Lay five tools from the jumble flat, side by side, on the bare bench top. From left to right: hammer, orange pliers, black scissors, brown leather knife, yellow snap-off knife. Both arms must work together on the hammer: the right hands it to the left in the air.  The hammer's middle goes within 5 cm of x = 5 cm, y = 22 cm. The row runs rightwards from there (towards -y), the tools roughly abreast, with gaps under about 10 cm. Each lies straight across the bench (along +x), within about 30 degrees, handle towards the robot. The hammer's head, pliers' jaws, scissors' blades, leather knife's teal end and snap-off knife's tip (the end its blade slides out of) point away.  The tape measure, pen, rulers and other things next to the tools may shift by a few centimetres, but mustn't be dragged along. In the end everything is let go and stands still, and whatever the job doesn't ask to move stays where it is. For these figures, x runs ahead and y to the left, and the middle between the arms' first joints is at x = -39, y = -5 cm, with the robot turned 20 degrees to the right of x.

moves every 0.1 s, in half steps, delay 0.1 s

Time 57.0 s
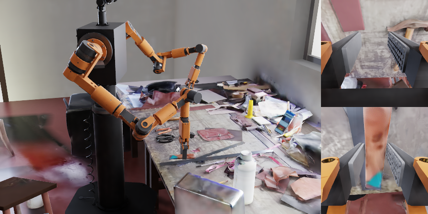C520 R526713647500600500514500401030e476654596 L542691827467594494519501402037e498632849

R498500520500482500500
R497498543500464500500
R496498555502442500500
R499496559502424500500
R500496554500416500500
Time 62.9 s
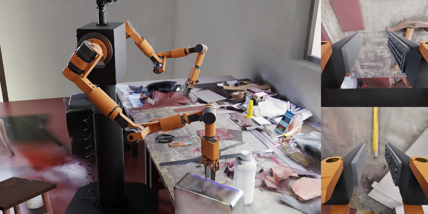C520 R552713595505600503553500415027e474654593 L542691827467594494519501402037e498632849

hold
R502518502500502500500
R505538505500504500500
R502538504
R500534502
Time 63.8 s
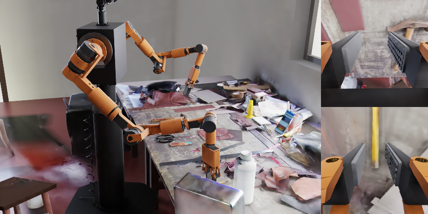C520 R553722596506600504552500414023e473655595 L542691827467594494519501402037e498632849

R500498500500500500490
hold
hold
hold
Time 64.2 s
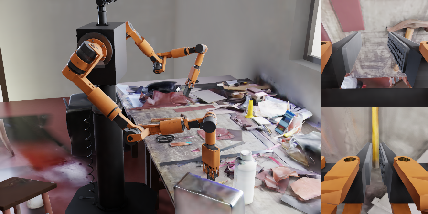C520 R553722596506600503551500414009e473655595 L542691827467594494519501402037e498632849

R500476500
R500450500
R502448500
R502452500
R500474500
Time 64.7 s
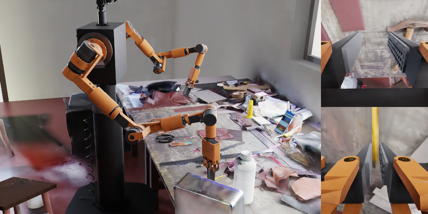C520 R553713597506600503552500415009e475654595 L542691827467594494519501402037e498632849

R500494500
hold
hold
R491498525
R482498550500502500500
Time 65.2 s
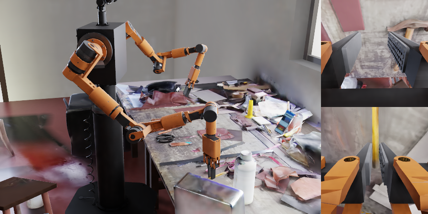C520 R553711597506600503552499414009e475653596 L542691827467594494519501402037e498632849

R473500580500506500500
R465500601500508500500
R459500614500508500500
R458500620500510500500
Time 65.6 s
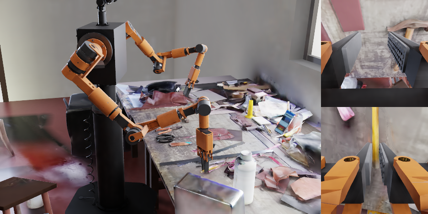C520 R546711618507600502546499411009e471658607 L542691827467594494519501402037e498632849

R458500624500514500500
R458500624502514500500
R458498622502514500500
R456498622500514502500
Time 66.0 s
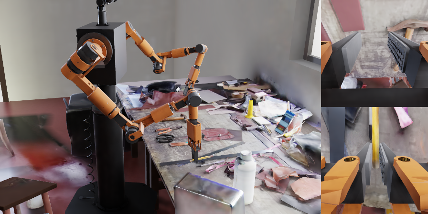C520 R537711644507600502534500406009e465662623 L542691827467594494519501402037e498632849

R456500622500512502500
R458500622500512500500e479498559
R458506622500510500500e482498550
R458510622500506498500
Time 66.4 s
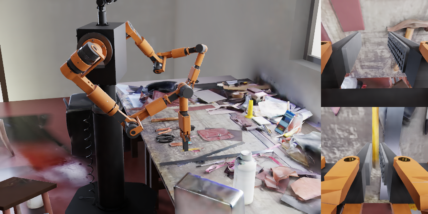C520 R529711667506600501525499403009e461662637 L542691827467594494519501402037e498632849

R462520609
R465528597e488494534
R477532565e499498508
R488536534
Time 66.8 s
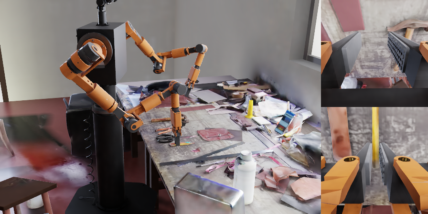C520 R520716690507600501523500403009e456661647 L542691827467594494519501402037e498632849

R494530515
R498522504
R500512500e512502480
Re514500482
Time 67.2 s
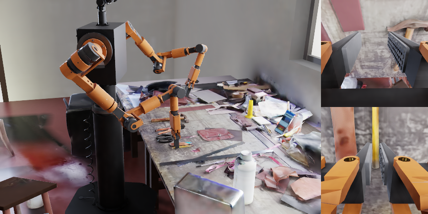C520 R519722693507600502524500403009e455661647 L542691827467594494519501402037e498632849

hold
hold
hold
R500498500500500500516
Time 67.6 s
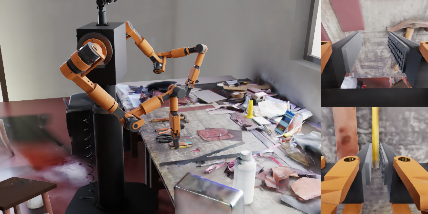C520 R519722693507600502524500403009e457662645 L542691827467594494519501402037e498632849

R500498500500500500516
R500478500500500500512
R498458500e526492485
R495436493e536488480
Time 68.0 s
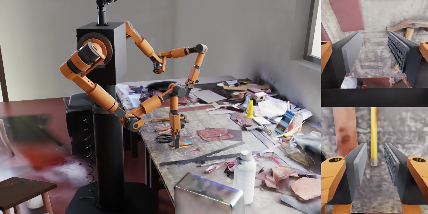C520 R519717694507600502523500403024e459661644 L542691827467594494519501402037e498632849

R494420485
R494418462
R493418442
R495436436e535494452
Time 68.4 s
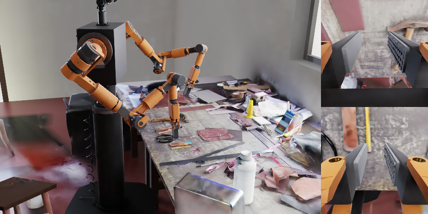C520 R517700685507600501523500403024e465659640 L542691827467594494519501402037e498632849

R493454438e530496446
R496468450
R498478466
R498488482
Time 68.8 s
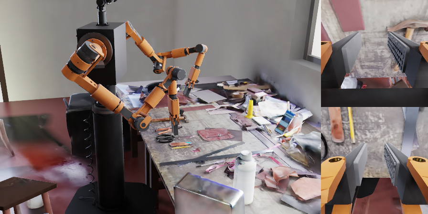C520 R517693676507600501523500403024e469658633 L542691827467594494519501402037e498632849

R500496496
hold
hold
hold
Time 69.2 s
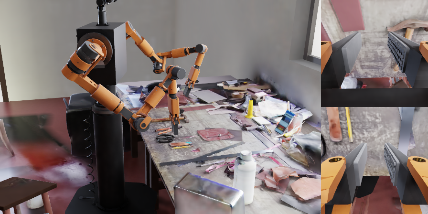C520 R517692674507600501523500403024e469658631 L542691827467594494519501402037e498632849

hold
hold
hold
hold
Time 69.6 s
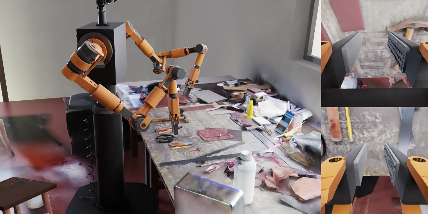C520 R517692674507600501523500403024e469658631 L542691827467594494519501402037e498632849

hold
hold
hold
hold
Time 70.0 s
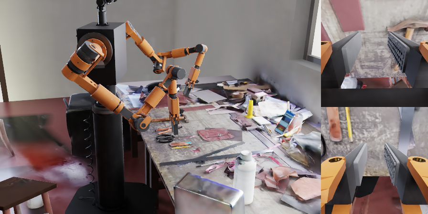C520 R517692674507600501523500403024e469658631 L542691827467594494519501402037e498632849

hold
hold
hold
hold
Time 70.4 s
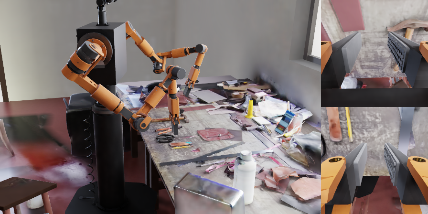C520 R517692674507600501523500403024e469658631 L542691827467594494519501402037e498632849

done
